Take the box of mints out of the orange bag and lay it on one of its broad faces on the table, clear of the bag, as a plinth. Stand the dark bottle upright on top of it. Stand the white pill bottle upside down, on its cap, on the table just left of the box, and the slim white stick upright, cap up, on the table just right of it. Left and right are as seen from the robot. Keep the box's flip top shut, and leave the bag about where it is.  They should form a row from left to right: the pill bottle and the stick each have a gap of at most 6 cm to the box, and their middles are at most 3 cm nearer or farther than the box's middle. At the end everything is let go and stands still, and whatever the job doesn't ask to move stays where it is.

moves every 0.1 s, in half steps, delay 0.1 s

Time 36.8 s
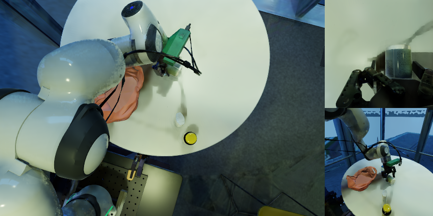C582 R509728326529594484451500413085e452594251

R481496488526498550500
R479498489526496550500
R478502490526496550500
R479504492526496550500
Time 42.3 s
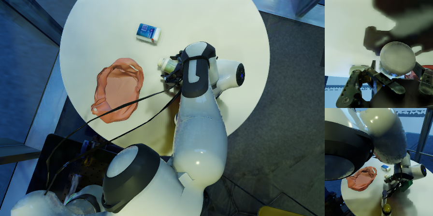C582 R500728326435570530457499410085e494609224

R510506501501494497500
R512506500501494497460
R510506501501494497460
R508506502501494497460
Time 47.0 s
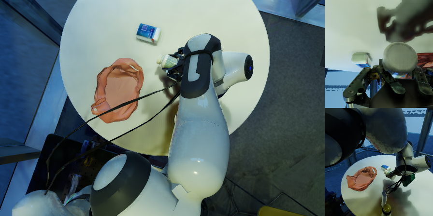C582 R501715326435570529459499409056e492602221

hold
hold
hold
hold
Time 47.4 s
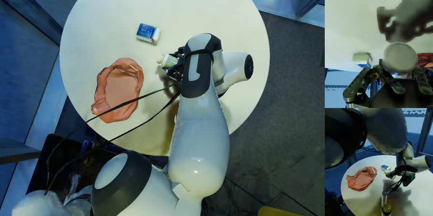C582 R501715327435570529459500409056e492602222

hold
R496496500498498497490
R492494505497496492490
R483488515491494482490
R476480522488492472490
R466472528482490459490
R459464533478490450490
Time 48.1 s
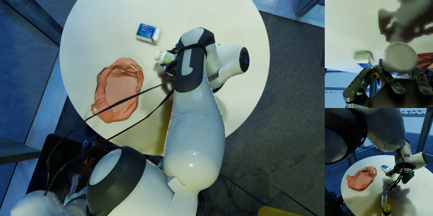C582 R497713333442577525462501407056e486599227

R453462531475488445490
R453464527476488442490
R454470521476490442490
R459476521479490443490
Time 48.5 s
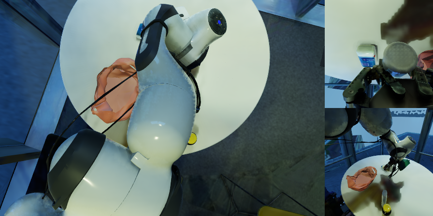C582 R489709342459590514469501405056e476594234

R462480519481492443490
R464484522483492442490
R466486526484492444490
R468486532486492443490
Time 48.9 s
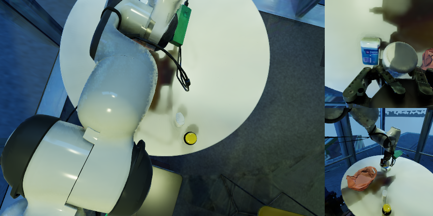C582 R481707348484599504475500403056e463591242

R469488538487492445490
R470488542489492444490
R470492542487492445490
R473498543487492445490
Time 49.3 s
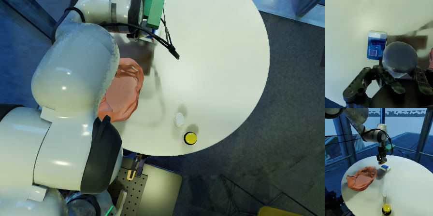C582 R471706356514599498482501402056e449592249

R474508549487492445490
R476516553489494444490
R479526553491494444490
R480532555491494444490
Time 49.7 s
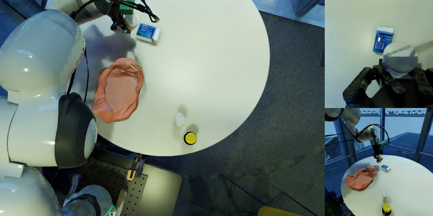C582 R464707363537593496487500401056e439597256

R488540552493494443490
R493546549494494445490
R504536537498496459490
R513538529498498466490
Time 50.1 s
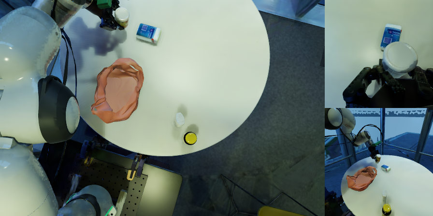C582 R457714369559580496494500400056e428608263

R521534522498500471490
R527528516499500472490
R525528513501500478490
R521526508501502483490
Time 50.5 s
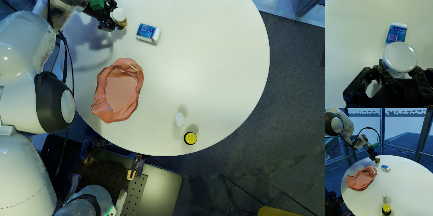C582 R457719371567574497495500400056e424615266

R522522505500502486490
R523514502500504488490
R523512502499504491490
R522512501500504493490
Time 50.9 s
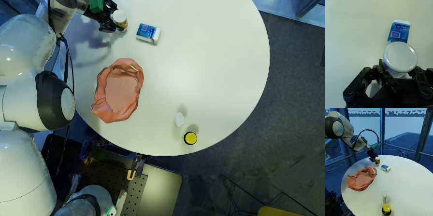C582 R457722372569573497496500400056e422619267

R522510501500504493490
R521510499500504493490
R521510499500504493490
R520510497500502493490
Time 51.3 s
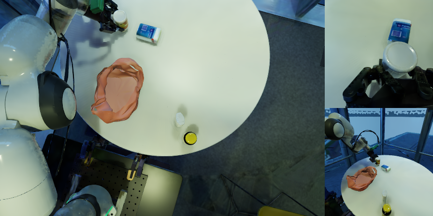C582 R457723372569572496495500400056e422621268

R520510497500502493490
R521510496501502494490
R521510496501504494490
R521510496501504494490
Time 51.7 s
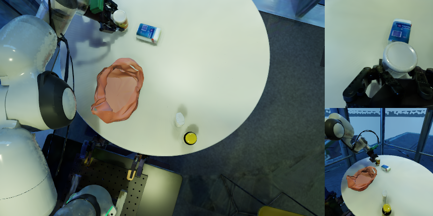C582 R457723372569572497496500400056e422621268

R521510496
R518510496
R514510496
R508510495
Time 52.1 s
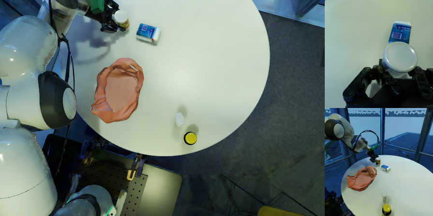C582 R459723372571570497495501400056e422622268

R505510497
R504510495
R504510495
R504510495498500501529
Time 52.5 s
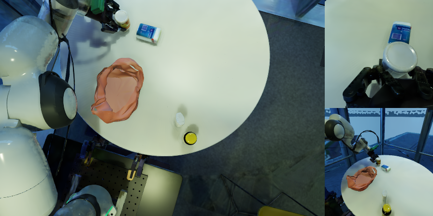C582 R460723372572570496494501400056e422622268

R504510495498500501529
R504510495499500503529
R502506499499500503520
R499496503501500502511
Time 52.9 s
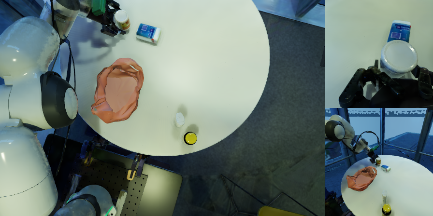C582 R461725371572570495494499400084e423623268

R494490506
R494490506
R493494504
R496496500
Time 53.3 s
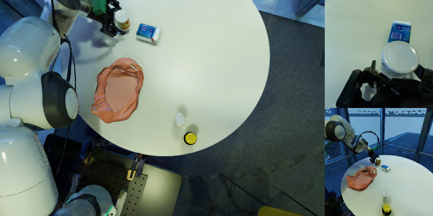C582 R460725372571570496494500400084e423623268

R497498499
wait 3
R501486497
R501476497
R500448496
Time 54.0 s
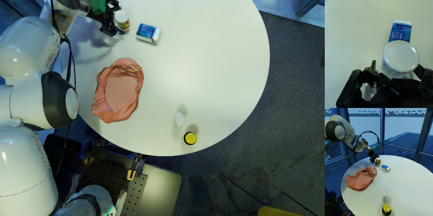C582 R460723373571570496494501400084e423622268

R500424493
R505398478496504505500
R511380460494510509500
R524382429493520516500
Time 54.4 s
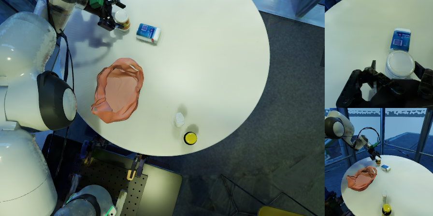C582 R461709374570571496491504400084e425614265

R532392400495528522500
R536422384494532525500
R536448376497530525500
R532466374497530525500
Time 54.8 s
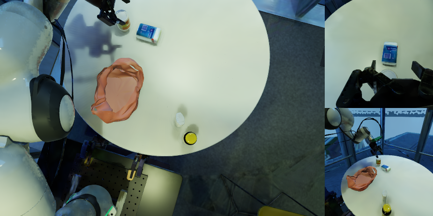C582 R468696365563577489479503402084e429603260

R518484397497522518500
R516492401502524518500
R516496401504524518500
R520496396507528522500
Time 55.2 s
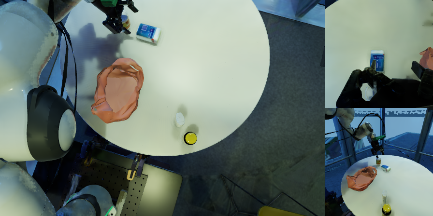C582 R474693351554582481466500406084e434592253

R518496411506522517500
R521494409507524519500
R519496406510526520500
R524498398511528521500
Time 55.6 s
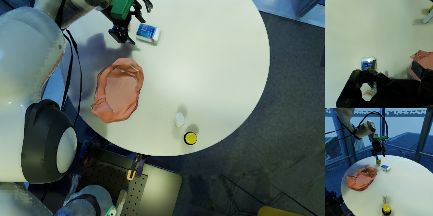C582 R479692340546586477456500410084e437585246

R517498414509524518500
R520498410511524517500
R519500408511526517500
R523502401513530518500
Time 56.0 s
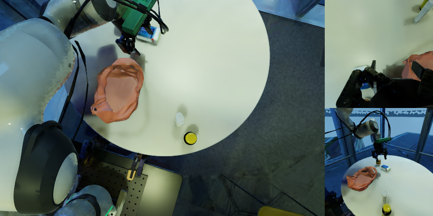C582 R484691330537590476446500416084e440579239

R518500416511524514500
R522500414512526516483
R522500411514528515483
R527502403515530517485
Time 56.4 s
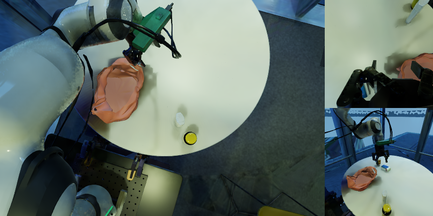C582 R490691319529593476437500422070e442574232

R522502418513524513500
R523502415514526515493
R522504414514526515493
R525504407517528516494
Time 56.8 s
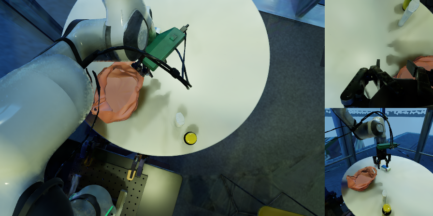C582 R494692309522595478429500429060e443571225

R520502422515522512500
R523504420516522514500
R522504418516524514500
R527508410518526514500
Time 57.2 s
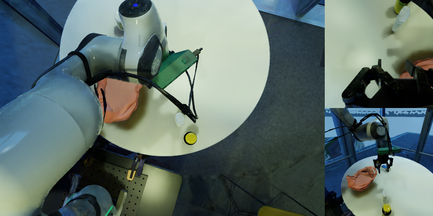C582 R500693297514597482420500440060e443568218

R522506425517520513500
R522506422517520513500
R524508421519522512500
R527510418519524512500
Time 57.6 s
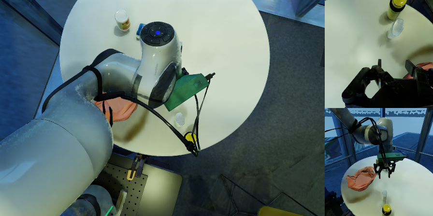C582 R506695286508599487414500449060e444566212

R522508430518520510500
R518506435515518509500
R514506447514516508500
R511504453514514508500
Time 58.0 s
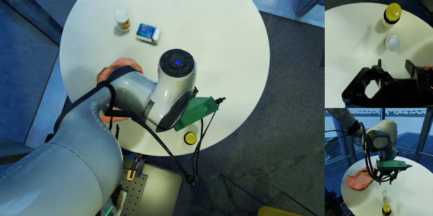C582 R510697277504600492409500458060e444564208

R510504459513514506500
R508502464512512504500
R505502471512510504500
R503500475512508504500
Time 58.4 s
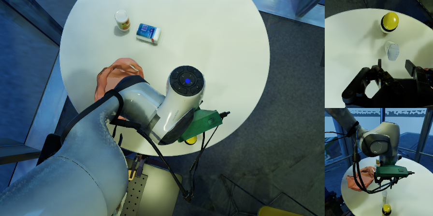C582 R512698273502600494407500462060e444564207

R501500476509506504500
R504500476509506504500
R504500476509506504500
R503498482509506504500
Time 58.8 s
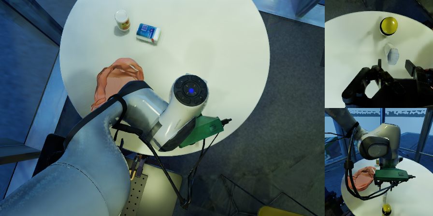C582 R513699270501600497406500465060e444564206

R500496486508504502500
R498496489507502503500
R497494492507502503500
R497494492507502503500
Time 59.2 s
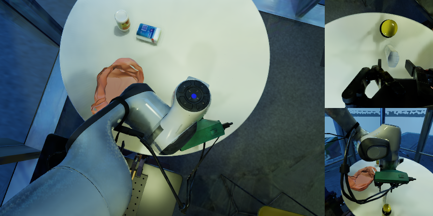C582 R514699270501600497406500466060e444564205

R497494492506502501500
R497496492
R497496495
R496498500
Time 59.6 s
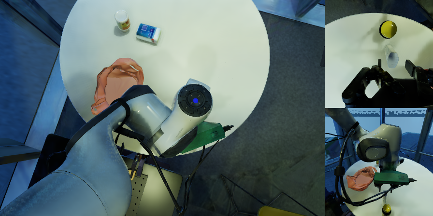C582 R514698268500600499406500467060e443563204

R497500502
R498502504
R499502503
R499502503
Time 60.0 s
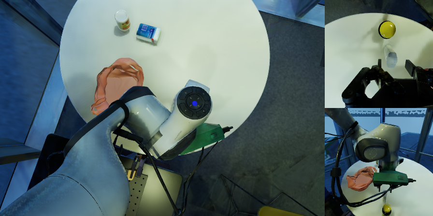C582 R513698268500600500406500466060e443563203

hold
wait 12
R502508503500504500500
R500516504500506500500
R499532506500510500500
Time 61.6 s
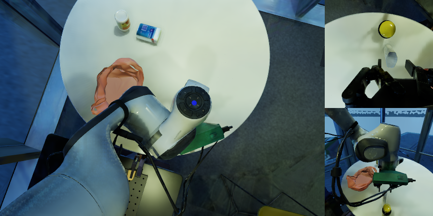C582 R513698269500600500406500467060e443563204

R497548507500512500500
R494564506500512500500
R494574506499510503500
R495572503499508503500
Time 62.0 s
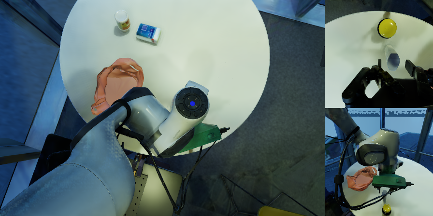C582 R513705269500600500404500471060e446565208

R498566504
R498550504
R499538506
R497524507
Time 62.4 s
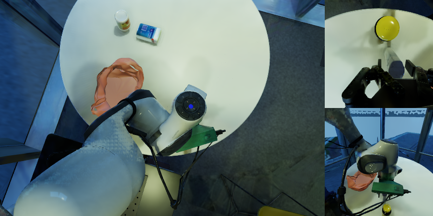C582 R513714269500600499404500473060e450567213

R498516508
R498508508
R498504508
R498502508
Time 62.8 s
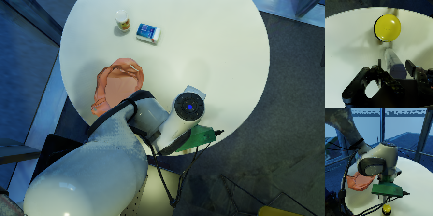C582 R513716269500600499404500474060e451568215

R498502508
R498502508500500500460
R499502506500500500460
R502502503500500500460
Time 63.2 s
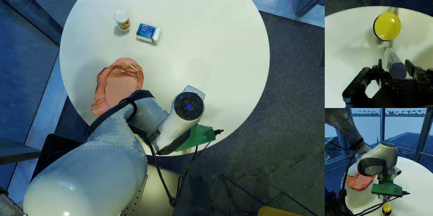C582 R512716269500600500404500473048e451568215

R504502502500500500465
R504500500500500500475
R504500500500500500481
R502500499500500500481
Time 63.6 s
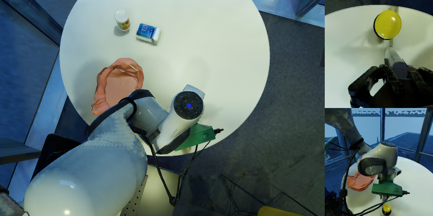C582 R512716270500600500404500473032e451568215

R502500499500500500481
hold
hold
hold
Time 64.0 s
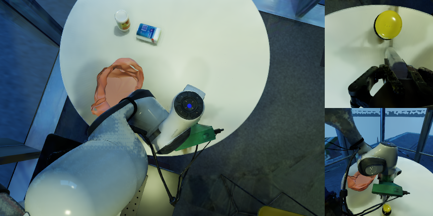C582 R513716270500600500404500473032e451568214

hold
R499494498
R499488498
R499470498
R499450498
R498430497
R493416493
R493418488
R491428485
